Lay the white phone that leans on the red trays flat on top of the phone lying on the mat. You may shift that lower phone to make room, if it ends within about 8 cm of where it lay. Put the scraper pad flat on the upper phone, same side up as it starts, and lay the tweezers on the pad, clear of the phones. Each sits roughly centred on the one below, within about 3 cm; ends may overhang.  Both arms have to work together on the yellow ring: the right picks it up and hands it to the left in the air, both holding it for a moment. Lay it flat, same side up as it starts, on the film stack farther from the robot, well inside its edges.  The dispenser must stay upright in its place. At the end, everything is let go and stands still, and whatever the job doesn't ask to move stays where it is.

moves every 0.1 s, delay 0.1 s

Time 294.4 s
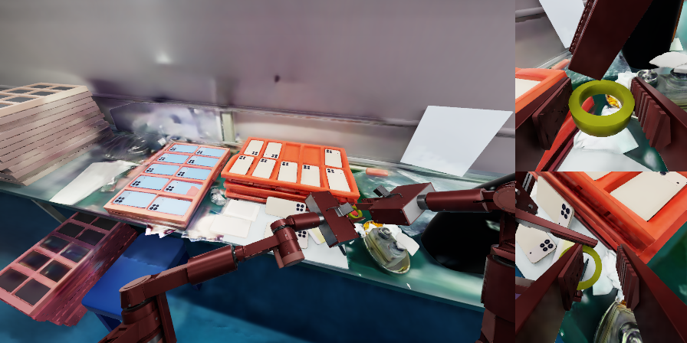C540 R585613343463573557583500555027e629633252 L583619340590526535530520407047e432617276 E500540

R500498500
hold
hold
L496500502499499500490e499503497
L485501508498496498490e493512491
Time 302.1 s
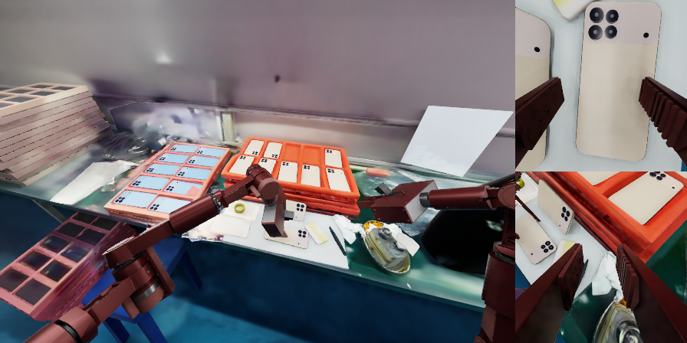C540 R585612344463573557583500555027e629632253 L526649342536593499480506402063e426599291 E500540

L503495492496505504500e514484504
L501497497e506494501
hold
hold
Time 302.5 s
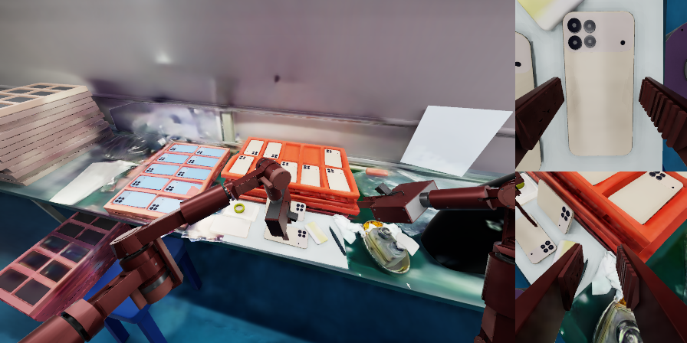C540 R585612344463573557583500555027e629632253 L527648339530595491473500404063e432593293 E500540

hold
hold
L501505500500500500528
L500510501500499500528
L500512501500499500507
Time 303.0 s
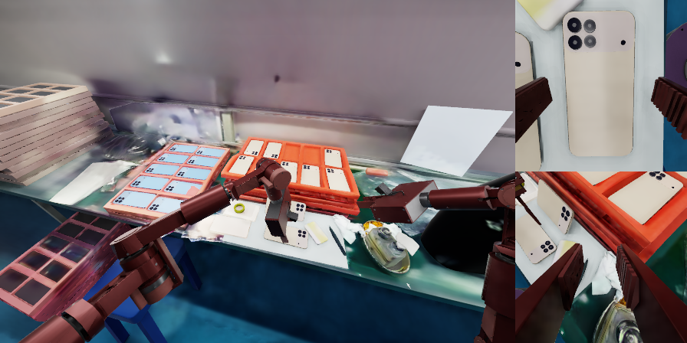C540 R585612344463573557583500555027e629632253 L527649339530595491473500404088e432593293 E500540

L500512501e495497503
L500512501e494495504
L499513501
L499512501
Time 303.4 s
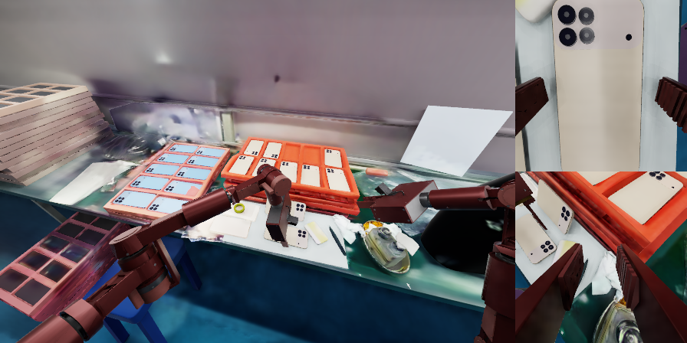C540 R585612344463573557583500555027e629632253 L527654339530595492473500404091e431593293 E500540

L500510500
L500505500500499500477
L500501500500499500477e497496503
L500501500500500500491e497496503
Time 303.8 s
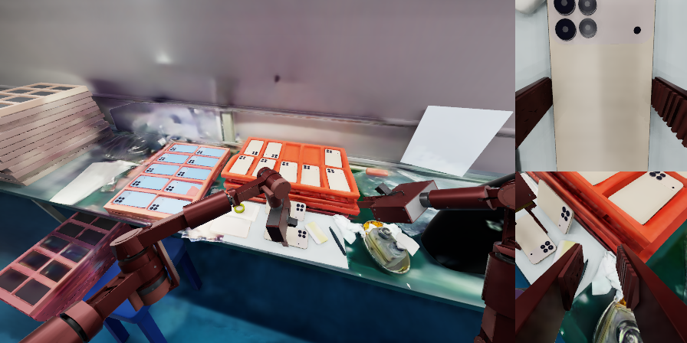C540 R585612344463573557583500555027e629632253 L527657339530595492473500404079e431594293 E500540

L500500500500500500491
L500501500500500500491
L500497500
L500493500
L497496502500495500490
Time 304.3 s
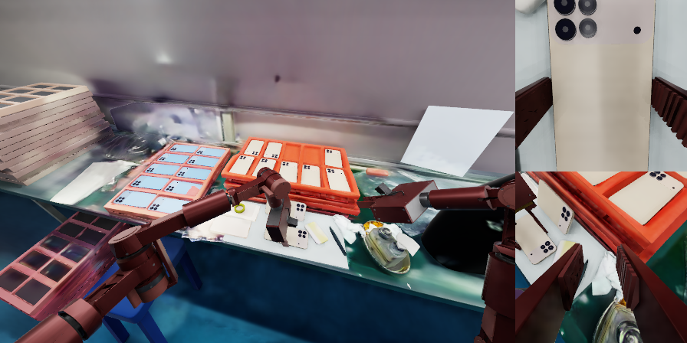C540 R585612344463573557583500555027e629632253 L527657339530595492474500404079e430593293 E500540

L493499503500491500490
L491500503500490500490e482498506
L491501503500490500490e482496506
L494503503500495500490
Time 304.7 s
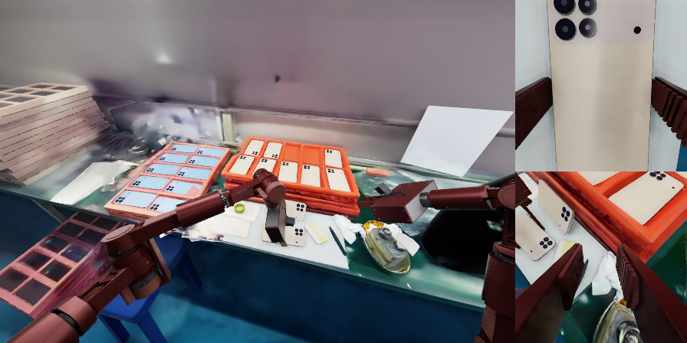C540 R585612344463573557583500555027e629632253 L524657339531595495487499401079e425593294 E500540

L498506502
L500504500500500500514
L500500500501500500511
L500500500500500500500 B500500500
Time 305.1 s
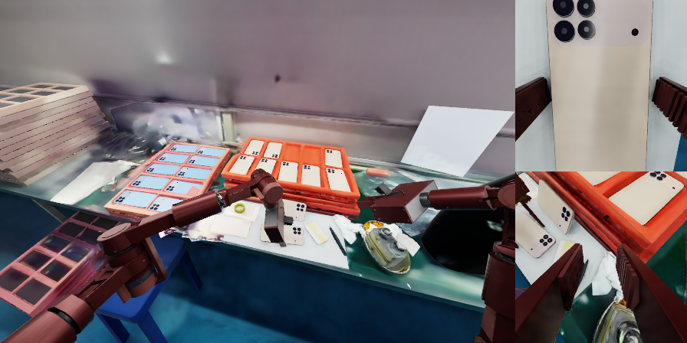C540 R585612344463573557583500555027e629632253 L524656340531595496489500401088e423593295 E500540

L500500500500500500500
hold
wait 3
L500494500
L500488500
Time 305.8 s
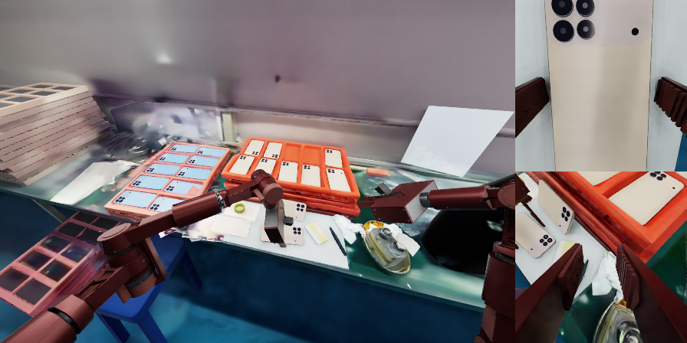C540 R585612344463573557583500555027e629632253 L524657340531595496489500401089e423593295 E500540

L500487500
L500486500
L500487500
L500493500e497490505
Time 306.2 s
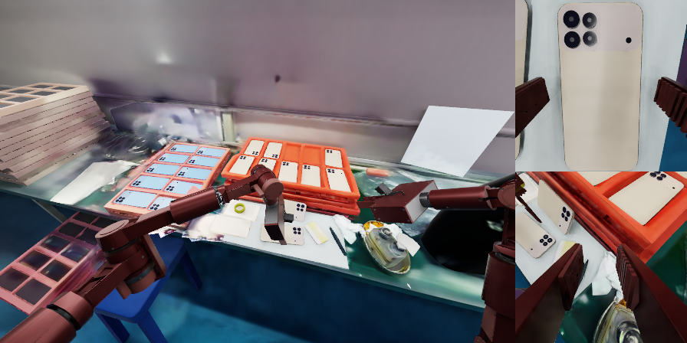C540 R585612344463573557583500555027e629632253 L524651340531595497489500401089e423590296 E500540

Le497493503
hold
hold
hold
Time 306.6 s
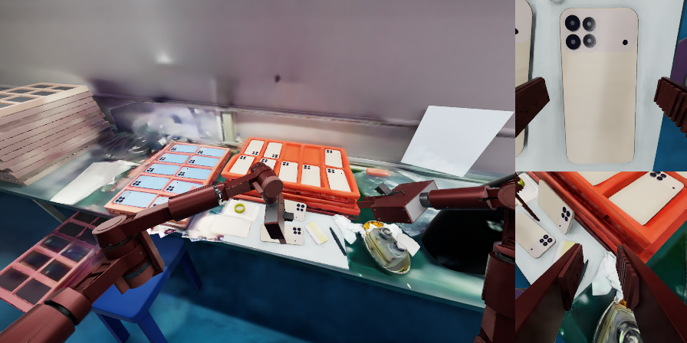C540 R585612344463573557583500555027e629632253 L523650339531595496489500401089e422588297 E500540

L500501500e499502499
L498503500502497500500e496507498
L496506500504494500500e490515495
L494507501505492499500e487521493
L493505501507490497500e483527490
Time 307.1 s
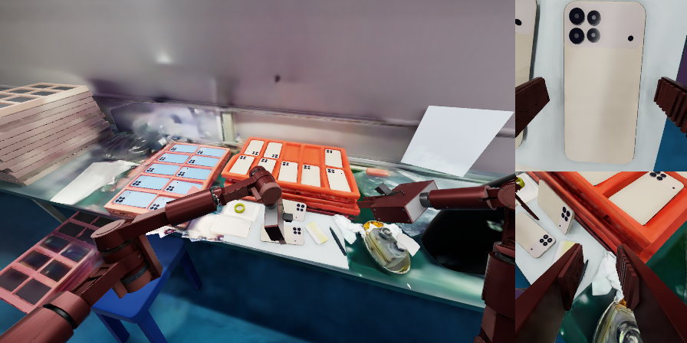C540 R585612344463573557583500555027e629632253 L522651340531595502496504400089e419593296 E500540

L492502502508487496500e480530486
L490498503509485494500e478532484
L489491503510484491500e477533481
L488485503510483489500e477533478
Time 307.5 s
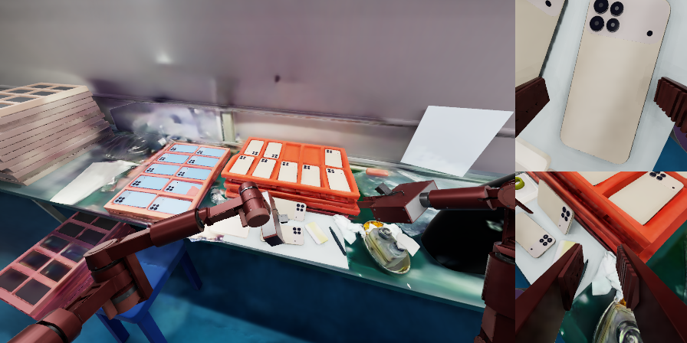C540 R585612344463573557583500555027e629632253 L519650341536591522518516403089e411605290 E500540

L486480504509484489500e479530478
L484477503508484488500e480526478
L483476503508485488500e481523479
L484478502507488490500e484519481
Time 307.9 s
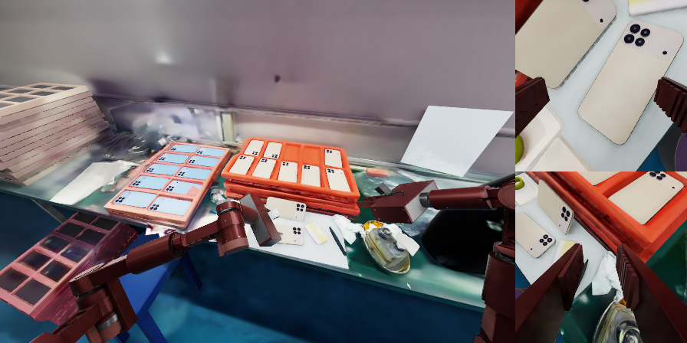C540 R585612344463573557583500555027e629632253 L513640343543579544545523414089e402616281 E500540

L488482500504491492500e489513486
L492489500502495495500e493508491
L496497500e497503496
hold
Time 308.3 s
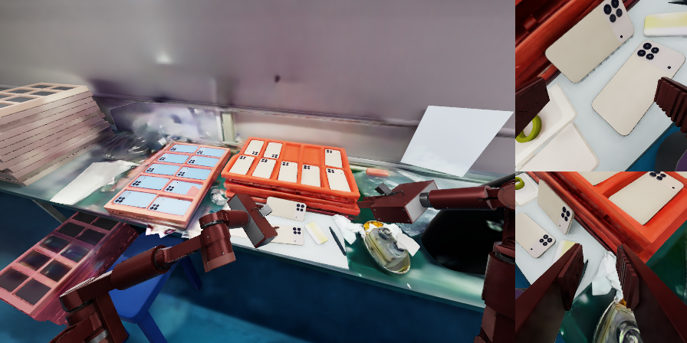C540 R585612344463573557583500555027e629632253 L509634343545572553557522421089e398621276 E500540

hold
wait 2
L499501504500497499500e501502498
L496504514500490497500e504505495
L492508523501483494500e506509491
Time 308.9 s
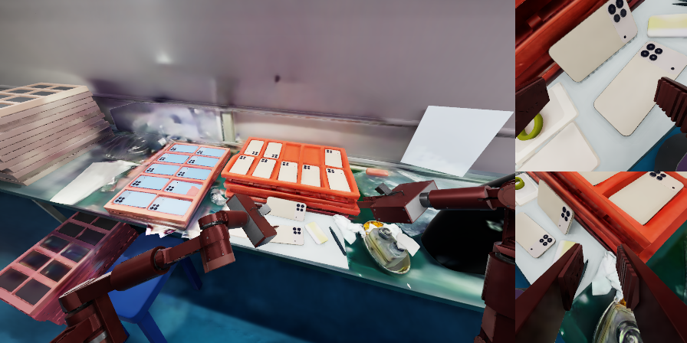C540 R585612344463573557583500555027e629632253 L507634345544571555561522424089e398622275 E500540

L488512530501478491500e508512487
L484513532502475490500e510514485
L483514530503475489500e511514483
L484513526504477489500e511513484
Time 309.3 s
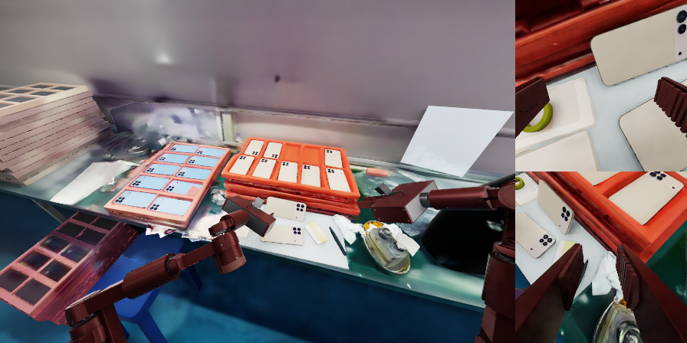C540 R585612344463573557583500555027e629632253 L501639359532564570586512450089e402627270 E500540

L485511520504480491500e510511485
L489508513504486493500e508508488
L494505507503492496500e504505492
L498502502501497499500e502502497
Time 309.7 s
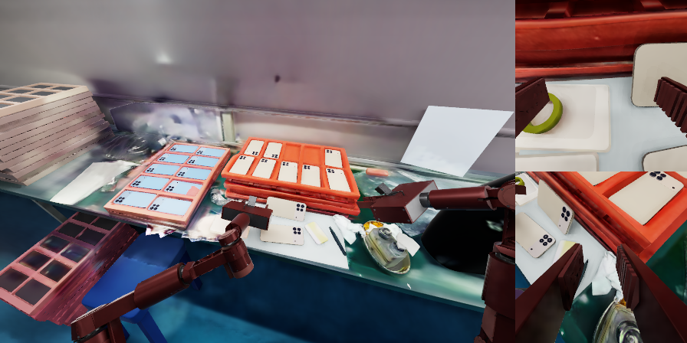C540 R585612344463573557583500555027e629632253 L496643366520556580597502475089e405631264 E500540

hold
hold
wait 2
R500502502499501500500e499500501
R498509505498505500500e496502500
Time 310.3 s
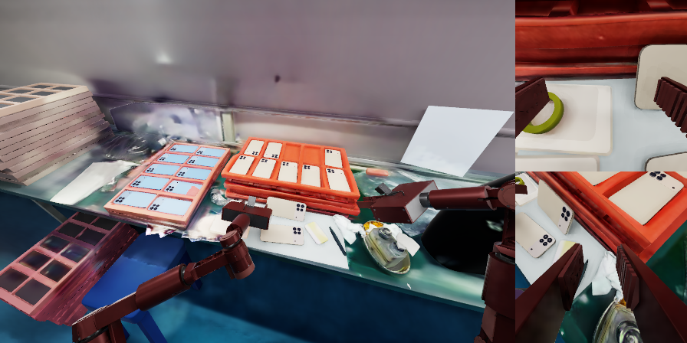C540 R585612344463573557584500555027e629632253 L496643367519556581597501477089e406632264 E500540

R494518508497508500500e492505497
R491525510496511499500e488508496
R489531511496515499500e484510495
R487535512497517499500e482511492
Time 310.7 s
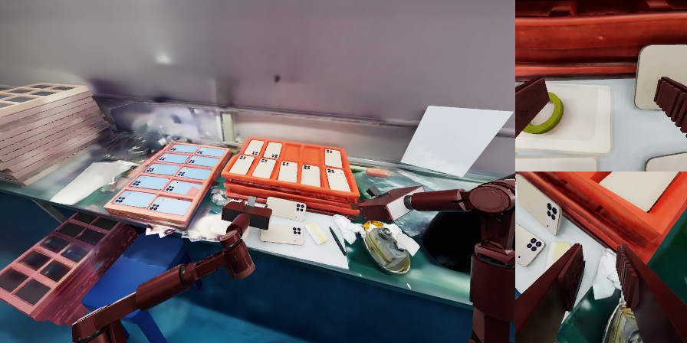C540 R583620347472577558591502541027e625634252 L496643367519556581597501477089e406632264 E500540

R485537512498517498500e480512491
R483536510500518498500e477512491
R481533508502518498500e476512489
R479529506504517497500e476511489
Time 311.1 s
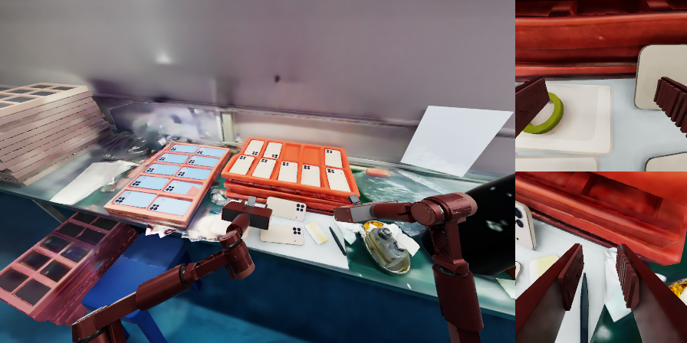C540 R577636352490578562599501514027e617639248 L496643367519556581597501477089e406632264 E500540

R476524504506516497500e475510489
R475517502508514498500e476509488
R474511500509512498500e477508488
R473505499510509499500e479507488
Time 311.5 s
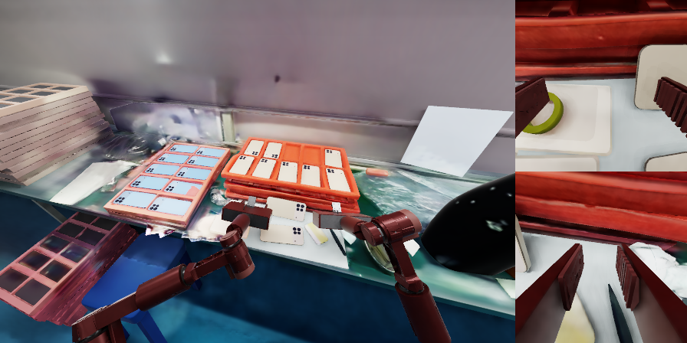C540 R567645354509571570599498489027e607644243 L496643367519556581597501477089e406632264 E500540

R474499498511507500500e481506488
R476497497510506500500e484505490
R480495498509504500500e487503493
R484495498507502500500e491502494
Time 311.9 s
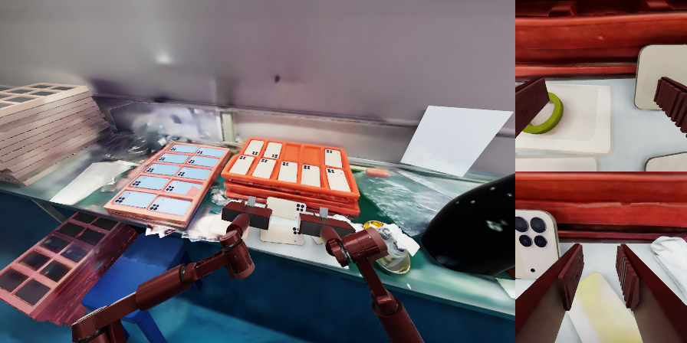C540 R557644354517559579598501478027e599646239 L496643367519556581597501477089e406632264 E500540

R491498498504501500500e494501497
R497499499e497500499
hold
hold
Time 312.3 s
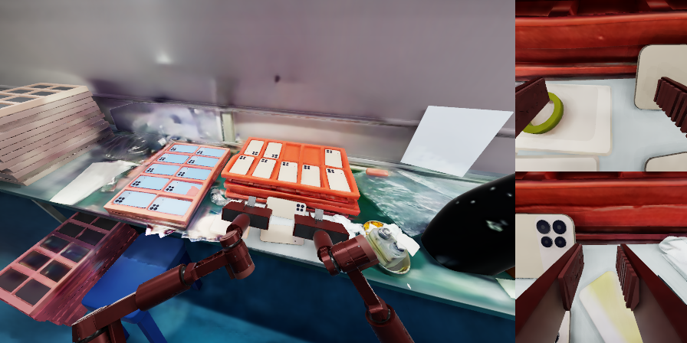C540 R554643353518555582597502477027e597647237 L496643367519556581597501477089e406632264 E500540

hold
hold
R501502502501501499500 L502502502501501499460
R503505504502501499500 L503505505502501499460
R503506505503501499500 L503506506503500499463
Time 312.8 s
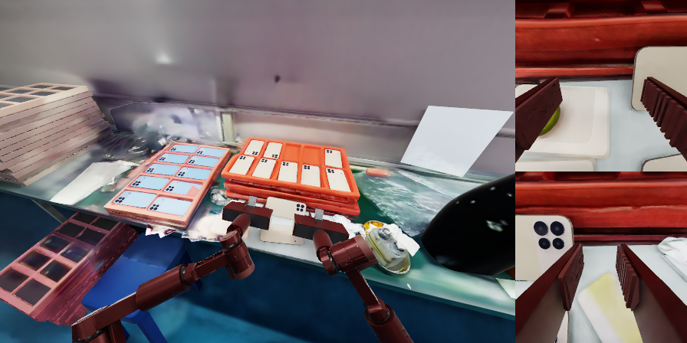C540 R554644354519554582597502476027e597647237 L497643367520554581597501476060e406632263 E500540

R504506505503501498500 L503506506503501498476
R503506504502500498500 L503506505503501499492
R504505504502501499500 L503506505503501499500
R503507507 L504507507
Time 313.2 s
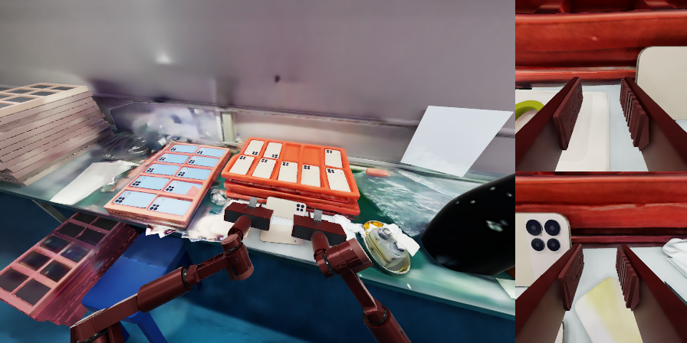C540 R555646356521550584597501475027e599647236 L498645370522550584597500475030e405632263 E500540

R501509510 L504508509
R502509510 L504508510
R501506508 L503506508
R495502505 L507503502
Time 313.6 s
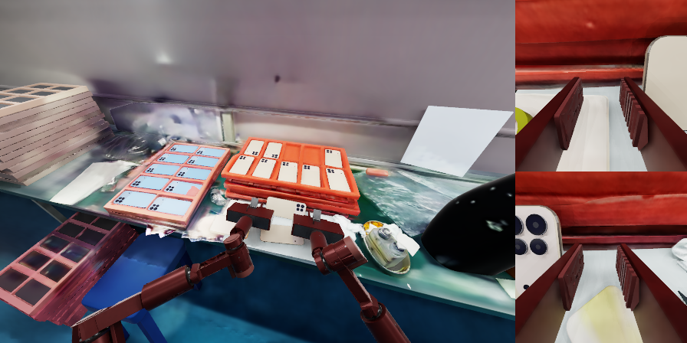C540 R556650359522549584597501474027e599647236 L499650374522550584597500475030e406632263 E500540

R490500503 L511500498
R489500503 L511499497
R490500503 L510500497
R492500502 L509500498
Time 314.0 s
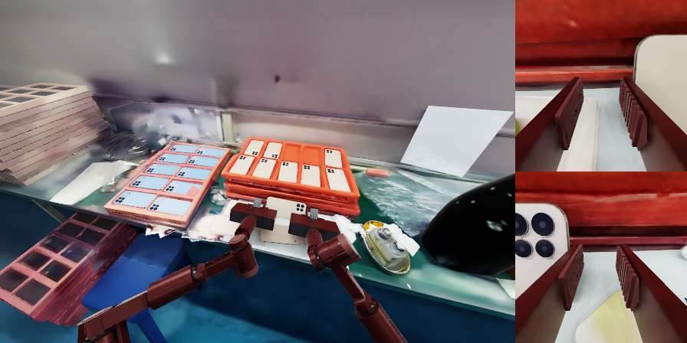C540 R554650361523549584596500473027e597647238 L502650374521550584597500476029e409632263 E500540

R494494499 L504494496
R496489496 L502488494
R497493497 L503491496
R497492496496499501500 L502492496495500501500e501492511
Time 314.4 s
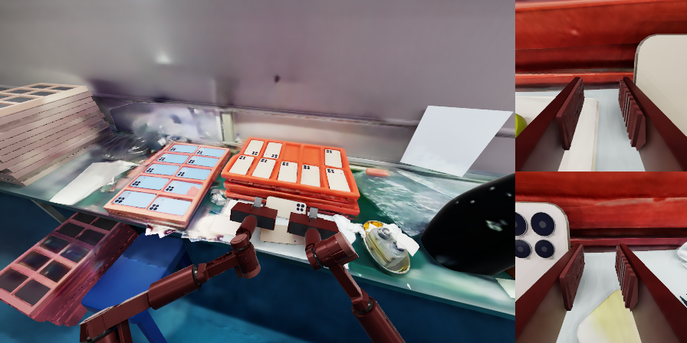C540 R554649361525550583596498472026e595646239 L502648373520550584597502476028e410631264 E500540

R496489494491499503500 L502489494491500502500e505487517
R495487495490500504500 L502484494490501502500
R496490496493500503500 L502489495492501501500
R497495499 L504494498
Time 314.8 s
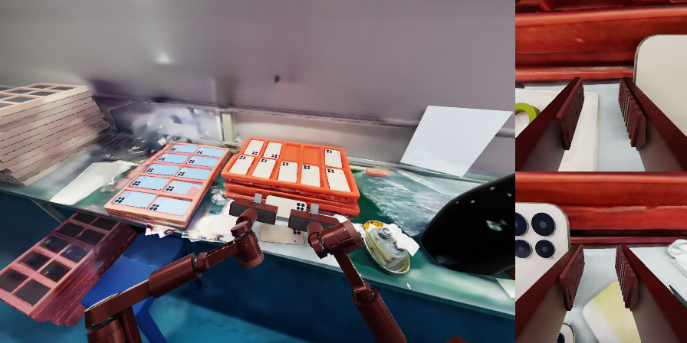C540 R553645358523560576596498473026e591645243 L501644371517561577597502476028e412627269 E500540

R497499500 L504498499
R497500500 L503499499
R498500500 L503499499
R498500500 L503500499
R497499500 L503500499
R497499500 L504499499
R498500500 L504499499
R498500500 L503499499
R497500500 L503499499
R497500500 L503499499
R498499500 L503499499
R498499500 L504499499
R498500500 L504499499
R496501495495499501500 L502500493495499500500
R495501489489498503500 L500502486489499501500
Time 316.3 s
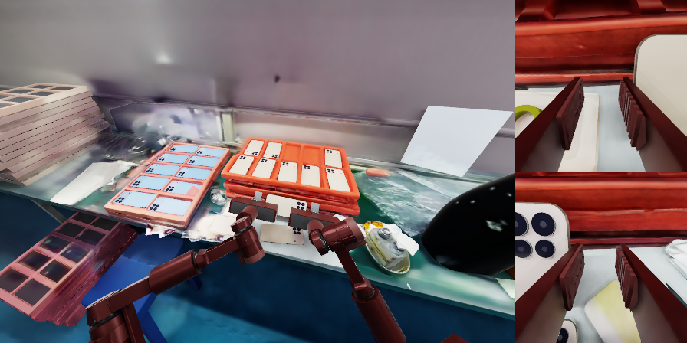C540 R553645357523563575596498473026e589644245 L501644370517563576597502477028e413626271 E500540

R495500492491499503500 L502500489491500501500
R495500492491499503500 L502500489490500501500e505488513
R495501489488498504500 L500501486487499502500e506485516
R495500492491499503500e481496504 L501498491491499501500
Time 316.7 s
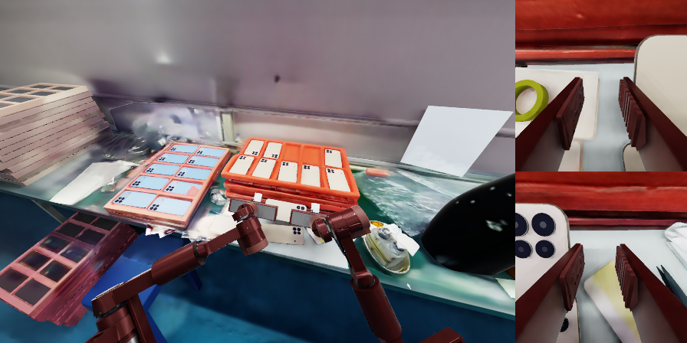C540 R552645354520573565597497474026e586643248 L500645365514574566597501478028e415623274 E500540

R495500492491499503500e479495503 L502500490491500501500
R494501488488499504500 L501501486488499502500
R495500491491499503500 L502500489491499501500e503486513
R496502493492499503500 L502502490492500501500e499485514
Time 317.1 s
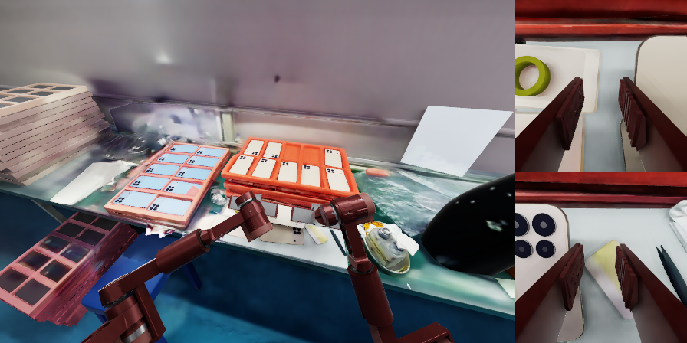C540 R551646349515585551597497476026e578640252 L499646360509585552598502480028e420618278 E500540

R495506490489499503500 L500506488489500502500
R495505491490499503500 L501505489490499501500
R495505491491499503500e488494505 L502505489490499501500
R495506490489498503500e488494505 L502506487489500502500e503485511
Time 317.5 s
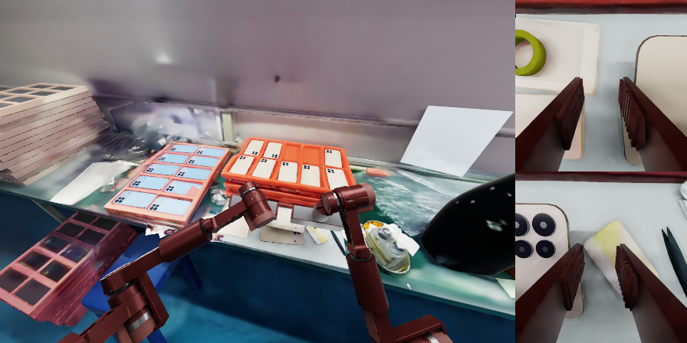C540 R550648345511592538597497477026e575637256 L497648355506592539598502481028e421613282 E500540

R495505491490499503500 L502505488490500501500e500484512
R495505491491499503500 L500504490490499501500
R495507490489499504500 L501505487489499502500
R496506491490499503500 L502505488490499501500
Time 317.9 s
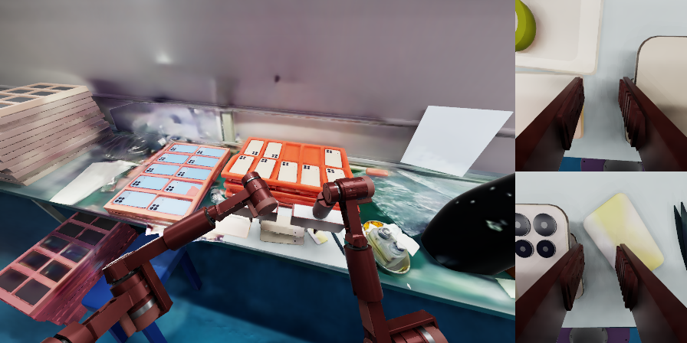C540 R549650340507597524598498479026e572635258 L496651351502597523598502482028e423608286 E500540

R496507494495499502500 L503507492495500500500e496493506
R496510495 L503509494e489496505
R497508497 L502507497
R498505499 L504505498
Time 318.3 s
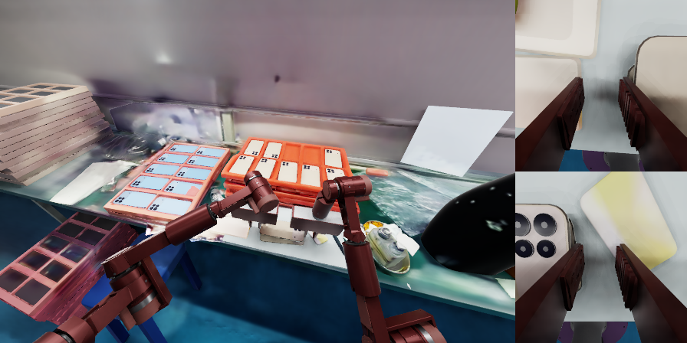C540 R548653338505598517598498480026e571634259 L496653348500599517598503482028e423606288 E500540

R498504500 L504505499
R498505500 L504504499e493496504
R504502500 L498502500e488495506
R509499499e501502496 L492499502
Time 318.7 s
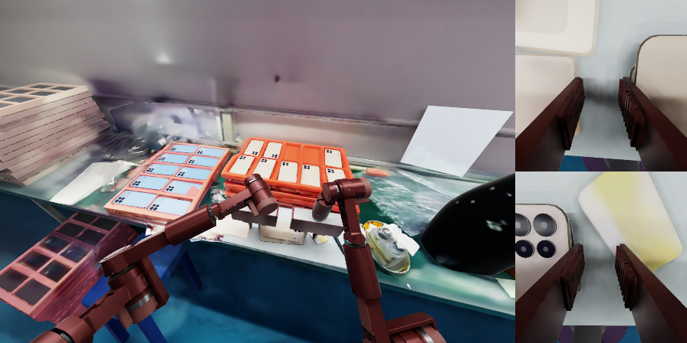C540 R548655338504598517598499480026e571635258 L496656347500599517598503482028e421605288 E500540

R510500498e501503495 L491499502
R509500497 L490499502
R506500499 L494500501
R504494499 L497494501e492493506
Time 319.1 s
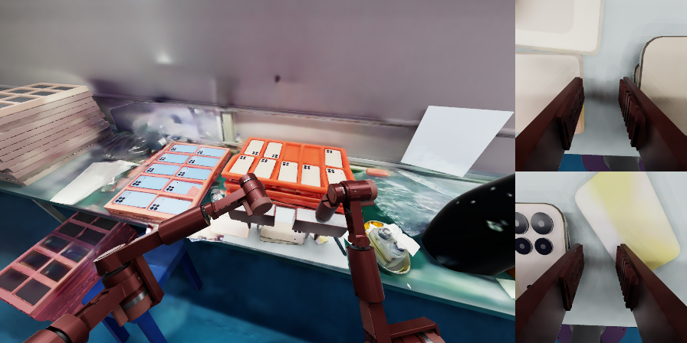C540 R549655337502598518598501482027e571636256 L494655347503598517598500481028e417605289 E500540

R504488499 L497488501e492489508
R504487500 L495486502
R502491500 L497491501
R502491500500500500540 L497491501500500500511
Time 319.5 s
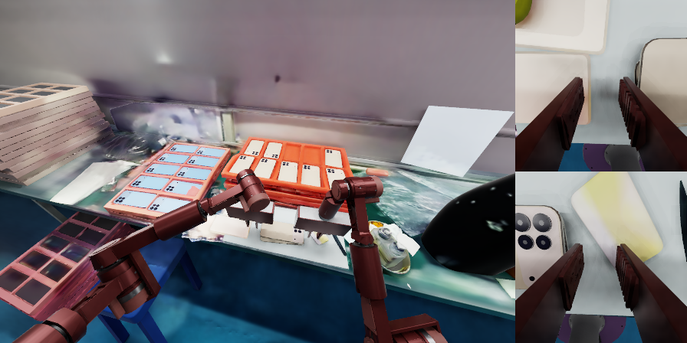C540 R551651336503598517598501482027e572635258 L493651347503599517598500481028e415602291 E500540

R504488499500500500540 L496488501500500500511
R504487499501500500521e494496504 L496487501
R503490500e492497502 L497490500
R501495500 L499495500e495493504
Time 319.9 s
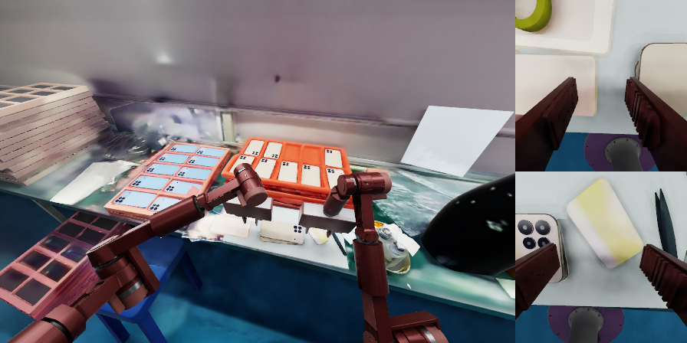C540 R554647336503598518598500481070e572634260 L492647348503599517598500481039e415601292 E500540

Le496495503
hold
hold
hold
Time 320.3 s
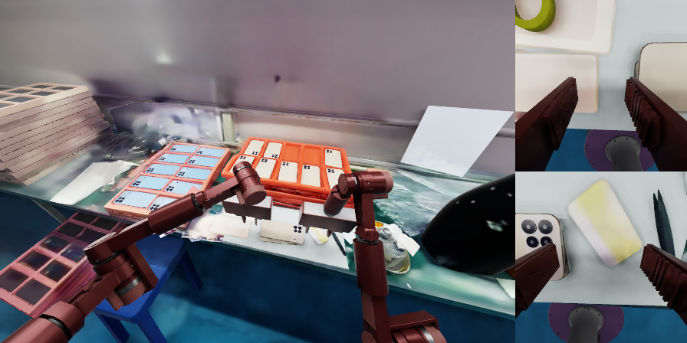C540 R554646336503598518598500481070e571633260 L491646347503599516598500481039e412599293 E500540

L492497505502500499500e491502500
L471486517507500497500e469504499
L448474527513500496500e447505497
L436466529516501497500e437504493
L438466522515501498500e442501491
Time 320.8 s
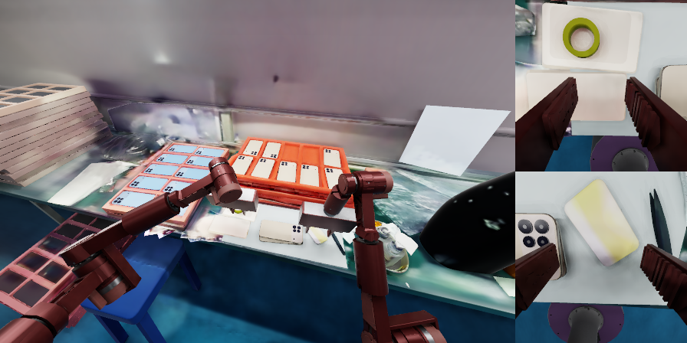C540 R554646336503598518598500481070e571633260 L476637355507595530598499480039e399600292 E500540

L458476513510499499500e462500492
L482490505504499500500e486499497
L497499500
hold
